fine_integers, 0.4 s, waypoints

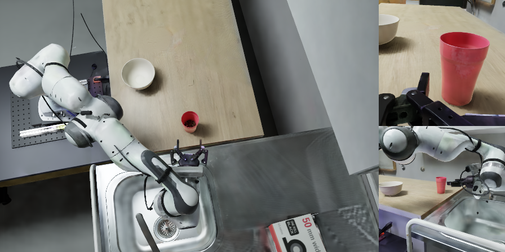R 521 -341 89, 21 97 -14, 98 -20 4, 88. Camera 456 -682 1342, 6 30 -95, 98 -19 0
52114,-34096,8921,-14578,-12244,-13095,8763

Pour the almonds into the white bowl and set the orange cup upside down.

52243,-33996,9078,-14875,-11905,-12788,8773
